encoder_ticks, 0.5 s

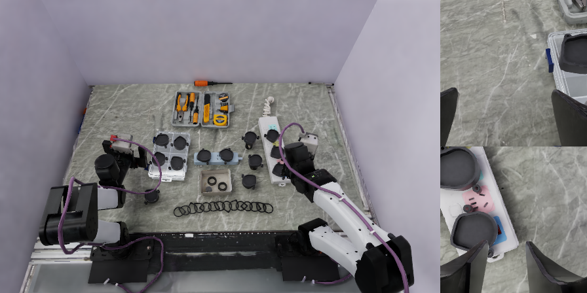R joints 20 53 31 -28 27 26, 246 -282 100, 70 -23 -67, -29 -96 2, 36. L joints 6 79 9 59 14 7, 344 301 90, 97 -14 -18, -16 -98 -8, 88. Camera -185 -1 953, 52 -2 -85, -2 -100 1
2278,2646,2406,1728,2358,2340,36,2113,2950,2155,2718,2202,2129,88

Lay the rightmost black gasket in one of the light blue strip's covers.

2376,2683,2485,1488,2319,2513,17,2113,2950,2155,2718,2202,2129,88
